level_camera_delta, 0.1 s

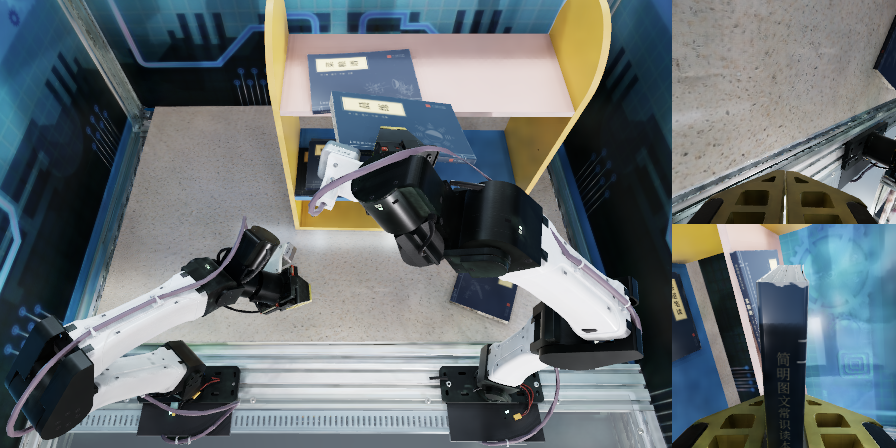R 61 449 385, -15 26 95, 18 -94 29, 9. L -68 844 316, 68 73 7, 73 -68 7, 0. Camera 945, -1 86 50, 100 1 0

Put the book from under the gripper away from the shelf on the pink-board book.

R508478520511505478491 L500500500500500500501
